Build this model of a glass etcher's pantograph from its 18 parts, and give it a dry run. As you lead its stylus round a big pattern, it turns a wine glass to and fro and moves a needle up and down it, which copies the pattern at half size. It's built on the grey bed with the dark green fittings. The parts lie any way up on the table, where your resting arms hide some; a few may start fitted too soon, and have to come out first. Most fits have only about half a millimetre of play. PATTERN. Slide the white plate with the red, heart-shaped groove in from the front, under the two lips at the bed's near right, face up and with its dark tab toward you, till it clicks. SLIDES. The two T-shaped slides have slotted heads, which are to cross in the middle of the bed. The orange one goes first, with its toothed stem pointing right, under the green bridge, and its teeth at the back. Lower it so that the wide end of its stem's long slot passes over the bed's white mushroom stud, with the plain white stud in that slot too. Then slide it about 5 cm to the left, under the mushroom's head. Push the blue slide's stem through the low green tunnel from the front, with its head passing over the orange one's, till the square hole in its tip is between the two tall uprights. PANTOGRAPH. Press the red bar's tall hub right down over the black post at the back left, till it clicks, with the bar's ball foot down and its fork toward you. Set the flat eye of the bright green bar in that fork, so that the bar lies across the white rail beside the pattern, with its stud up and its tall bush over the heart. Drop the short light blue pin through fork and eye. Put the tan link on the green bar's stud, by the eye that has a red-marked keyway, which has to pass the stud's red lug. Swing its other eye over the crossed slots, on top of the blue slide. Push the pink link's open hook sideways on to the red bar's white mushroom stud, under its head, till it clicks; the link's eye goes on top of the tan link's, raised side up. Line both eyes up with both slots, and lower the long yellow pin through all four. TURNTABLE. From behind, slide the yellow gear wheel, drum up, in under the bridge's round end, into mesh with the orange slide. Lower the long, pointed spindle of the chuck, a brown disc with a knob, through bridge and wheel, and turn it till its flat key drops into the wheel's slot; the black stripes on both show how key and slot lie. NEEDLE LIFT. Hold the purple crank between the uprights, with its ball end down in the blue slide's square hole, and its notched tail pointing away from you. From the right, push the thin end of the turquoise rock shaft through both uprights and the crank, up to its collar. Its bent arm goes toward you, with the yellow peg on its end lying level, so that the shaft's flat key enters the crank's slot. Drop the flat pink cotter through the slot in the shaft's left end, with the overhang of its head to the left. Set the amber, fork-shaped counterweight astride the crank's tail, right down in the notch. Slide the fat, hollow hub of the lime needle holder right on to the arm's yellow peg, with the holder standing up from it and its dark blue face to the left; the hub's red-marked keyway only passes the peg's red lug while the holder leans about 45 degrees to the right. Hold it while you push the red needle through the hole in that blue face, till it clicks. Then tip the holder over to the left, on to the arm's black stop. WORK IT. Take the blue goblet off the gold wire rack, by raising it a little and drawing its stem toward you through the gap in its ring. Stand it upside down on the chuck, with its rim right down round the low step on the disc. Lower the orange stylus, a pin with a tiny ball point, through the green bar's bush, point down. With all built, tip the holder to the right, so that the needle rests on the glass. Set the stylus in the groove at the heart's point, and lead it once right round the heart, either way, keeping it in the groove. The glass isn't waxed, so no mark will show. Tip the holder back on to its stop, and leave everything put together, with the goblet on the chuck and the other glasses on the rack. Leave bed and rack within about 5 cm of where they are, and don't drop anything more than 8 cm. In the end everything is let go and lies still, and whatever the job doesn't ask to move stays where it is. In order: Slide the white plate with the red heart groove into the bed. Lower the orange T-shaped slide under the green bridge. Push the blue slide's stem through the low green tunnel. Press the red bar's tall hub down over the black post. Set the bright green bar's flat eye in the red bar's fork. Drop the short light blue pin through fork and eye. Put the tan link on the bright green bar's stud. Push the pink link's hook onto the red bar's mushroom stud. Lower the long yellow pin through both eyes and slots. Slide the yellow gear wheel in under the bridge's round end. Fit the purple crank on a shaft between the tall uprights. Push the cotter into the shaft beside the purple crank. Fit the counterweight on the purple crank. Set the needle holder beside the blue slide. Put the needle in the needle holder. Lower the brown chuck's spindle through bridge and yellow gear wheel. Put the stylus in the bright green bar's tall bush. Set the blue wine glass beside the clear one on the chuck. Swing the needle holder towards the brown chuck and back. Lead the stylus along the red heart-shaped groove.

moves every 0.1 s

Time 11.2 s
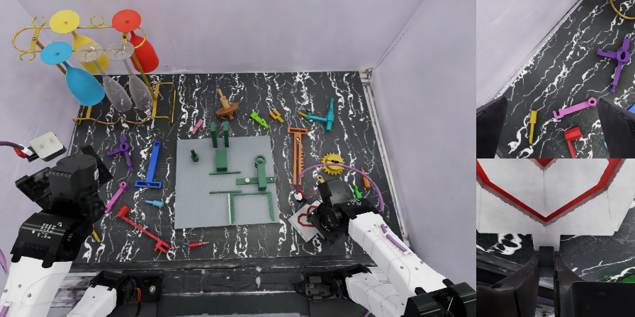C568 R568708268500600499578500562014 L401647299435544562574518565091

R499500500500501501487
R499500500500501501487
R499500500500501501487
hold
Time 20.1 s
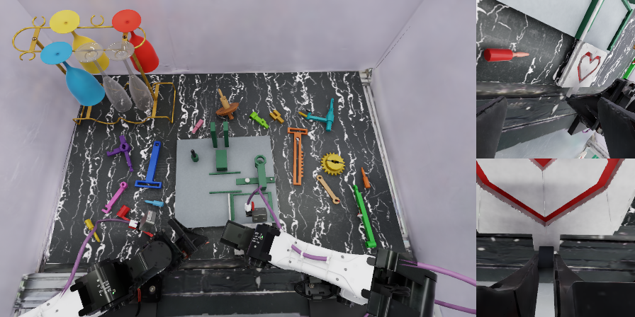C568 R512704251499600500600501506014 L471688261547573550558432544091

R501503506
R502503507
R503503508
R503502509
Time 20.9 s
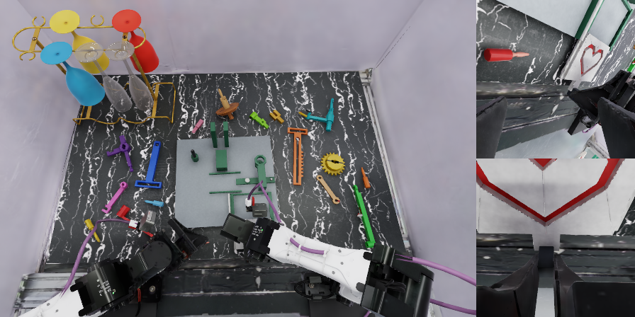C568 R512705254499600500600501504014 L471688261547573550558432544091

R502500510500497500490
R501500513501497500490
R499500516502497500490
R499500520503497500490
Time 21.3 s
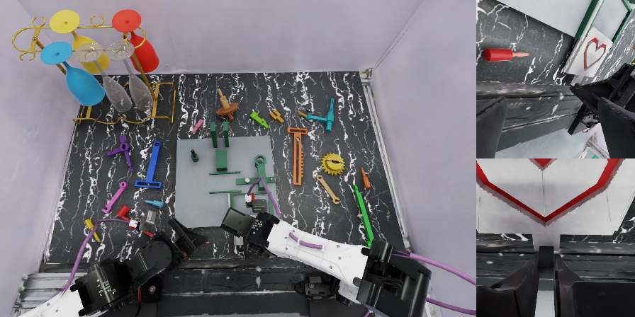C568 R512705258499600500600501504014 L471688261547573550558432544091

R499500524503497501490
R499499526503497501490
R498499529503497501490
R498500531503497501490
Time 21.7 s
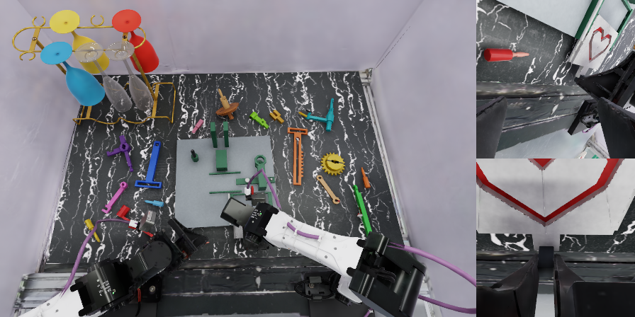C568 R512705263500600500600500505014 L471688261547573550558432544091

R497500533503498501490
R497500534504498502490
R497500534504498502490
R497500530504498502490
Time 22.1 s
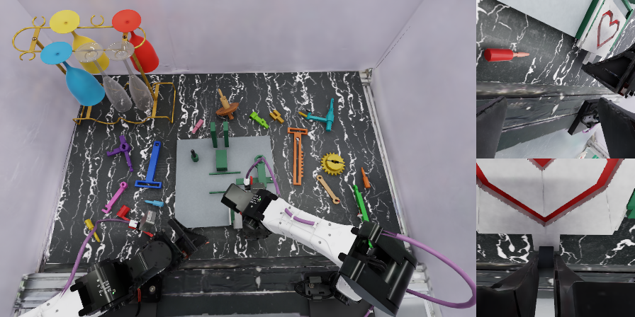C568 R512705270500600499600500505014 L471688261547573550558432544091

R497500526504498501490
R495499527507499502490
R493499535512500503490
R491498539514500504490
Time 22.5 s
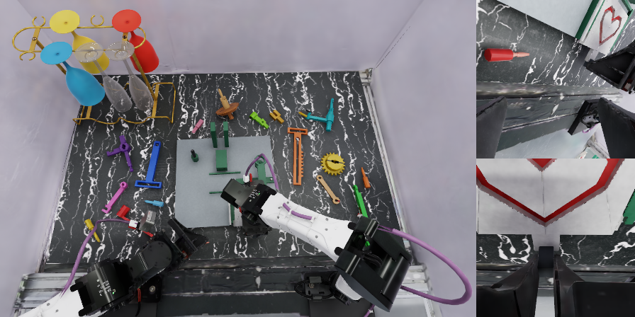C568 R512704271501600497600499506014 L471688261547573550558432544091

R490498542516501505490
R490498542516501504490
R491497539515501504490
R493498525510500503490
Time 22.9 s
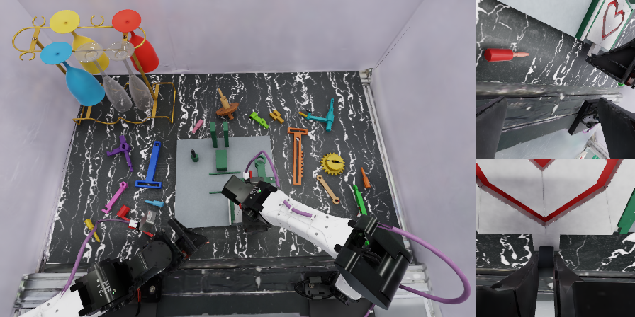C568 R511705274500600500600500506014 L471688261547573550558432544091

R494499520508500503490
R495499516507500502490
R495500515507500502490
R496500513505500502490
R496500510504499502490
R497500507503499501490
R498501504501499501490
R499501501
R499501501500499501490
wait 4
R499501501500499501530
R499501501500499501530
R499496500500499501527
R501492498
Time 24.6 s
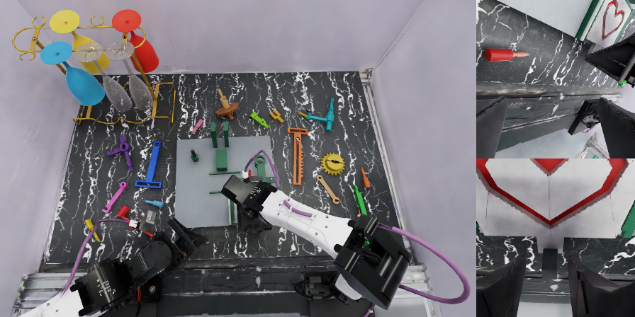C568 R510705275499600501600501506043 L471688261547573550558432544091

R503484497
R503477497
R505475496
R506476495
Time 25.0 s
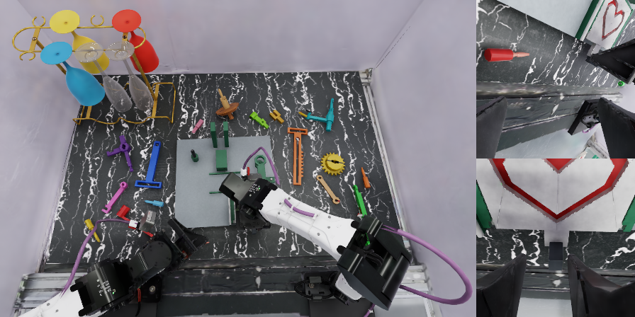C568 R509701276498600501600502506043 L471688261547573550558432544091

R507481494
R508486494
R508490494
R507491494
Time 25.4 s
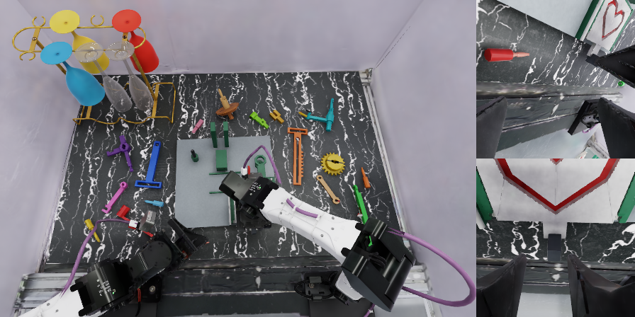C568 R510699276499600501600501506043 L471688261547573550558432544091

R506491495
R505491495
R504492496
R503495497
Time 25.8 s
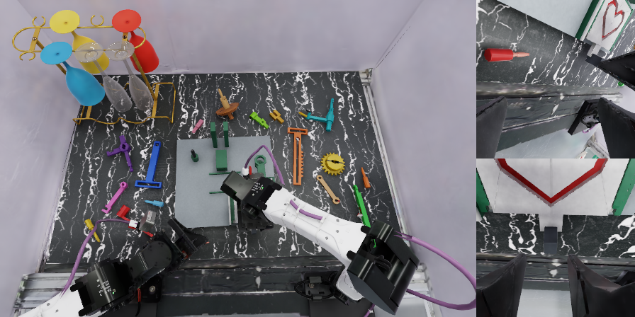C568 R511697275499600501600501507043 L471688261547573550558432544091

R501498498
hold
hold
hold
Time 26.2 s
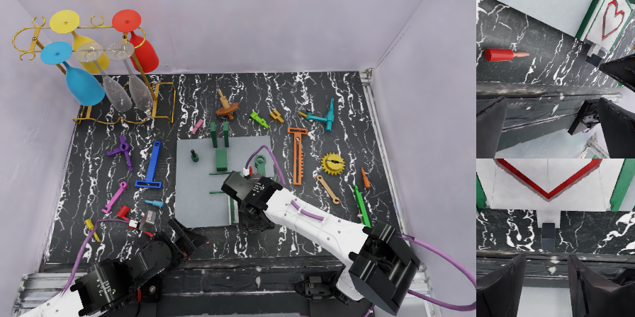C568 R511697274499600500600501507043 L471688261547573550558432544091

hold
R502498506502500500505
R506494511503501500505
R513488523506502499500
R519483532509502499500
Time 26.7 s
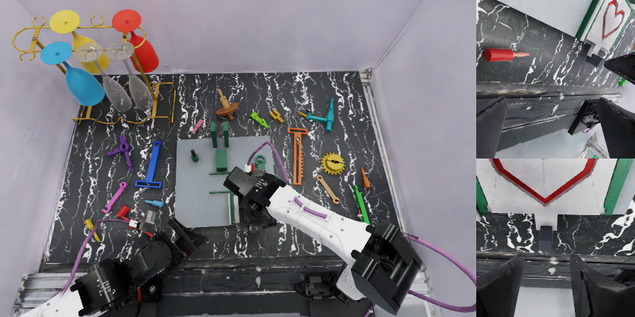C568 R513695278498600501600502505047 L471688261547573550558432544091

R517485528509501499500
R519485530510501498500
R521486531509500497500
R524485537510501496500
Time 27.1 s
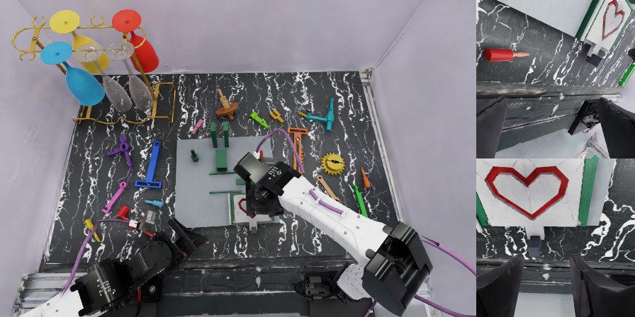C568 R517690286497600508600502503047 L471688261547573550558432544091

R527484542510501497500
R528484543510501497500
R527485542510500497500
R527487542510500496500
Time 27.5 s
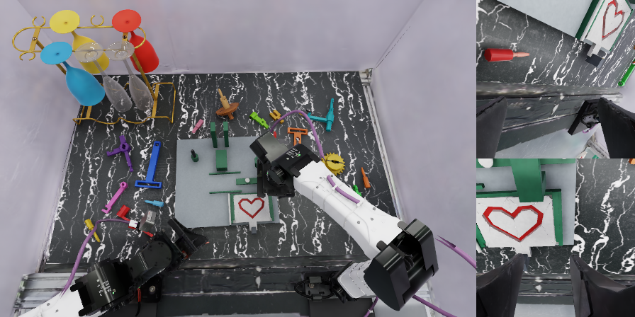C568 R525685299498599517600503499047 L471688261547573550558432544091

R526489542509500496500
R526491542508500496500
R526494544508500496500
R526498544507500495500
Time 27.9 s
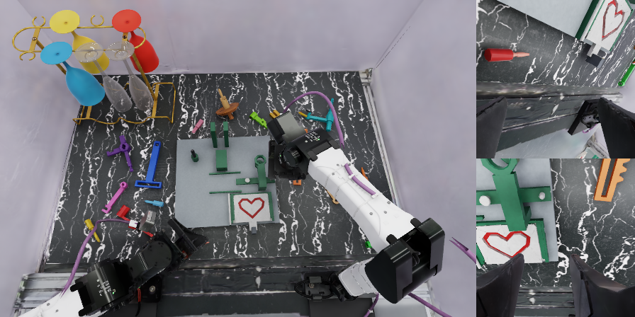C568 R532679311498597525600503497047 L471688261547573550558432544091

R526501544506500495500
R525501547507500496500
R525500548509500496500
R524500549509500496500
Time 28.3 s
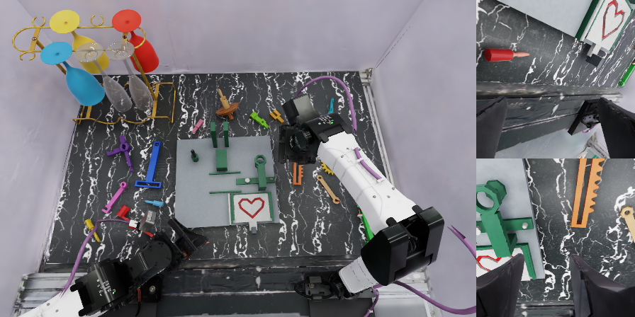C568 R540678323500596530600502495047 L471688261547573550558432544091

R523501550510500496500
R523503552511501497500
R523505549511501497500
R517505539509501497500
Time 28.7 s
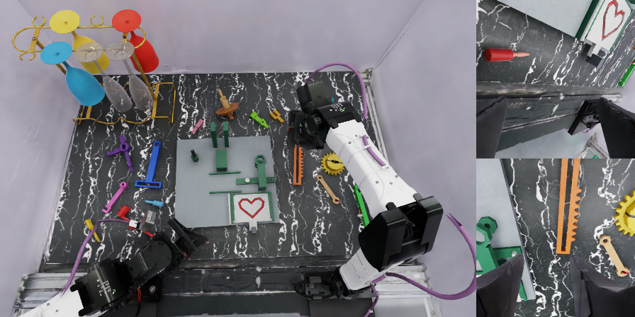C568 R547677335501593536600501494047 L471688261547573550558432544091

R513505536509501497500
R510505533509501497500
R511506533509501498500
R512506531508502498500
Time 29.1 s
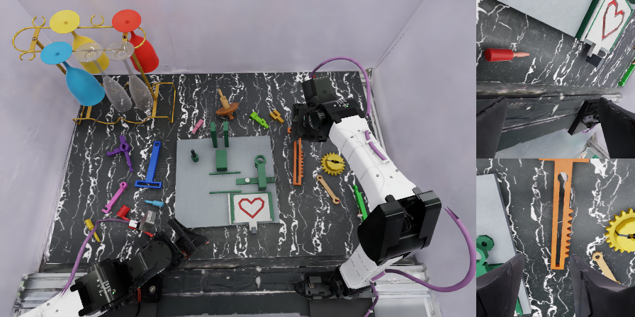C568 R549677341502591541600501494047 L471688261547573550558432544091

R511506529508502498500
R507505524507501498500
R505505522506501498500
R505505521506501498500
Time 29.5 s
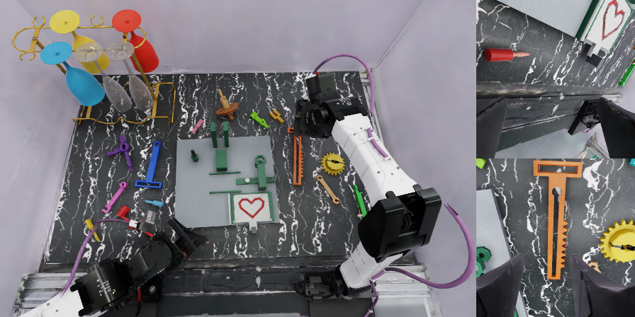C568 R551677344502590544600501493047 L471688261547573550558432544091

R506506522506502498500
R507506522506502498500
R506506521506502498500
R505506519505501498500
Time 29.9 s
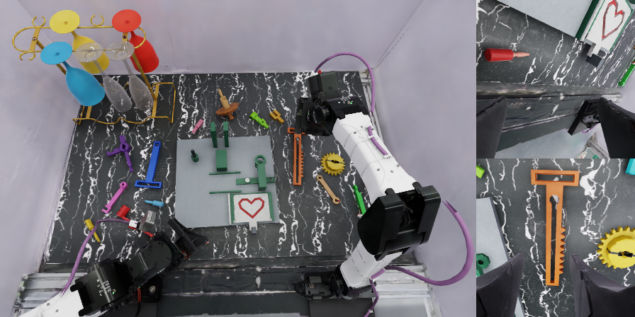C568 R553678347502589546600502492047 L471688261547573550558432544091

R504505517505501498500
R503505515504501498500
R503505514504501498500
R503505514504501498500
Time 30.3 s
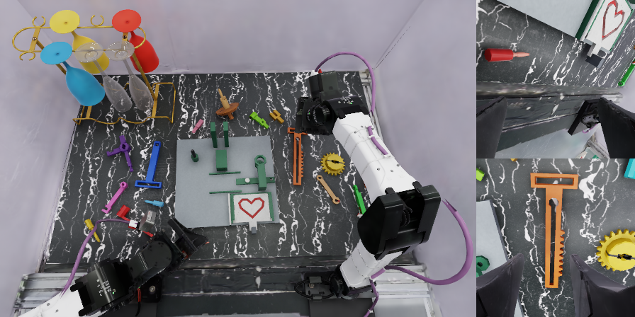C568 R553678348502588547600501493047 L471688261547573550558432544091

R502505513504502498500
R502505512503502498500
R502503508502501498500
R501500504
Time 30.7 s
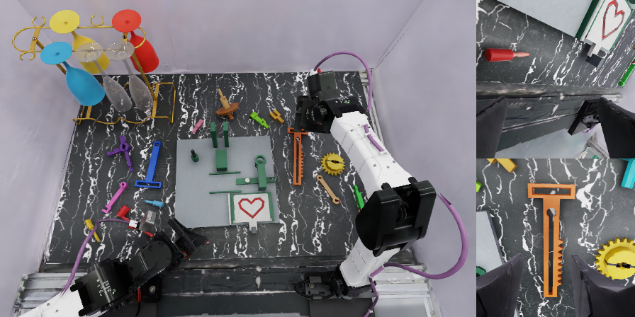C568 R553680350504587549600500492047 L471688261547573550558432544091

R500498502
R499497500
R499498499
R499499499
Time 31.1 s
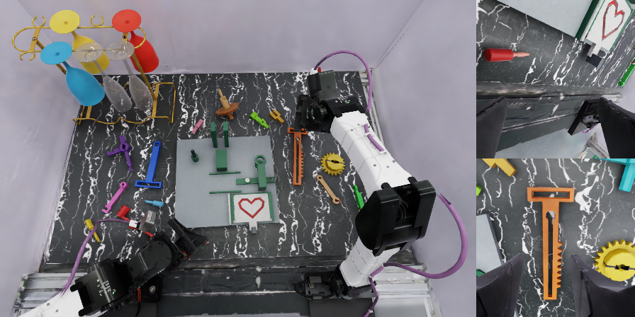C568 R554679351505587550600499491047 L471688261547573550558432545091

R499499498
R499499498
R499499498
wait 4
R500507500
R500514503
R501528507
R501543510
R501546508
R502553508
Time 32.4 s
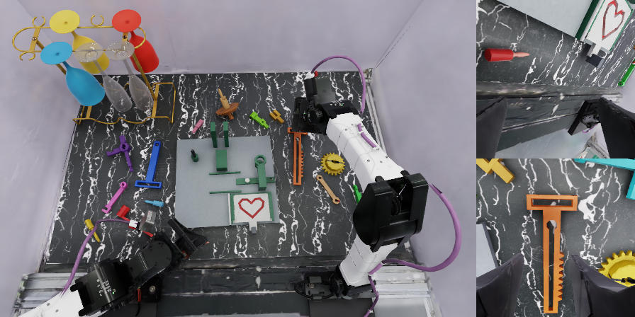C568 R553687353505587550600499492047 L471688261547573550558432545091

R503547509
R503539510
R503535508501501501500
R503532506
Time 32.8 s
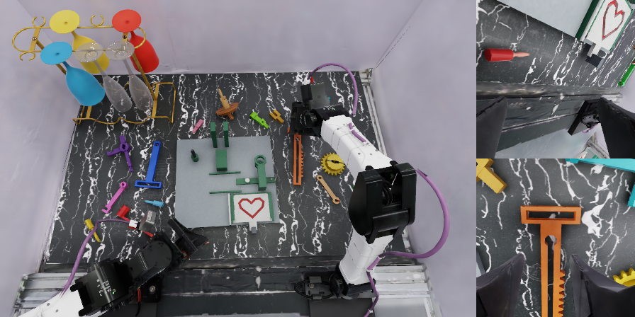C568 R554695356505586550600499491047 L471688261547573550558432545091

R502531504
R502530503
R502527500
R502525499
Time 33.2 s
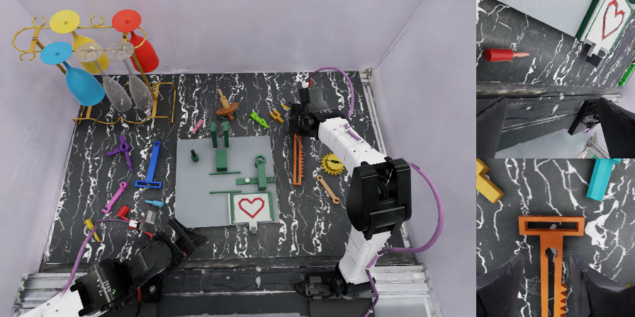C568 R553700358505586551600500491047 L471688261547573550558432545091

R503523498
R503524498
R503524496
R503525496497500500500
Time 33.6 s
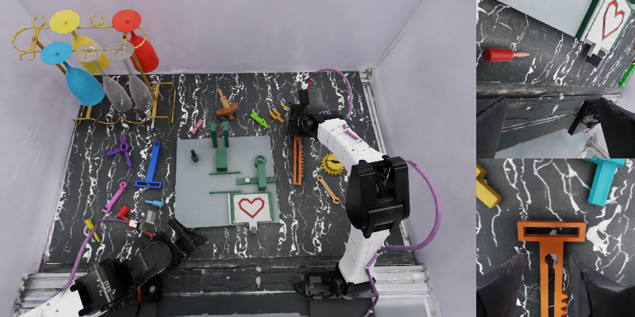C568 R554702359505585552600500491047 L471688261547573550558432545091

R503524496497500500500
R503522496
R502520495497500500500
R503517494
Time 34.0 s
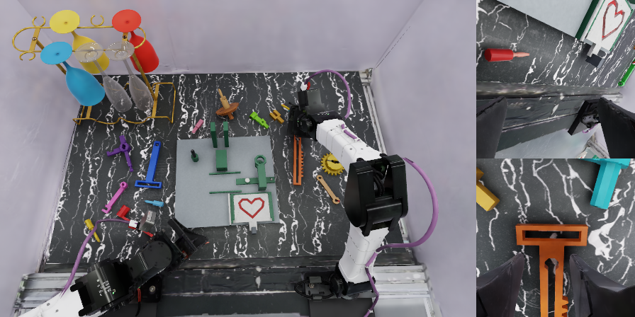C568 R553704359505585552600500491047 L471688261547573550558432545091

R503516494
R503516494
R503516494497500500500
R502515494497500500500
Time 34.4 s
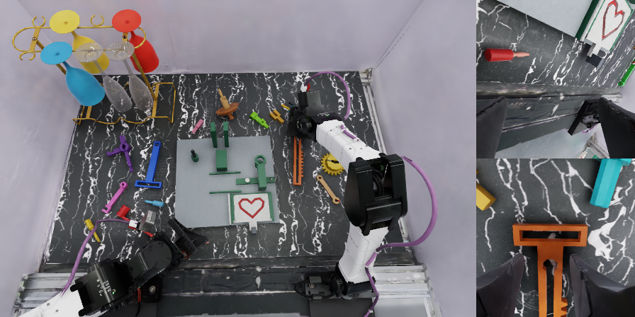C568 R554706358505586551600499491047 L471688261547573550558432545091

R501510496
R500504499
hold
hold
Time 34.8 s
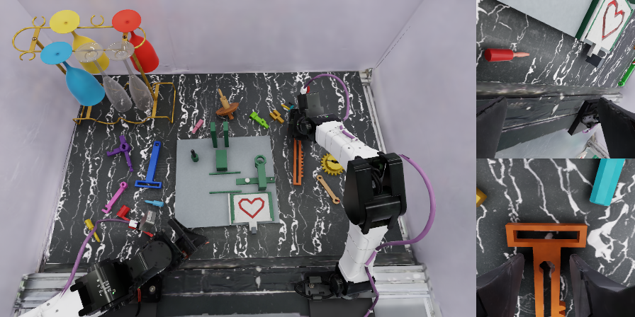C568 R554708358505587550600499491047 L471688261547573550558432545091

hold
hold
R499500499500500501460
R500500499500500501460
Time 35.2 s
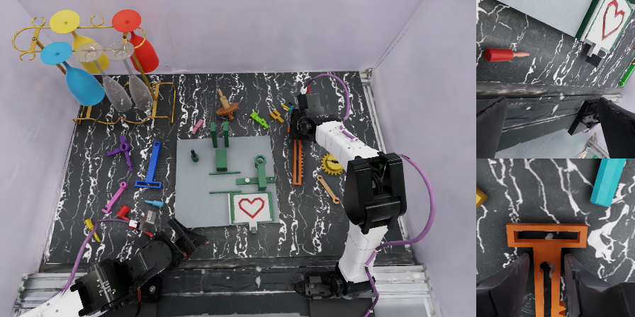C568 R554708358505587550600500491031 L471688261547573550558432545091

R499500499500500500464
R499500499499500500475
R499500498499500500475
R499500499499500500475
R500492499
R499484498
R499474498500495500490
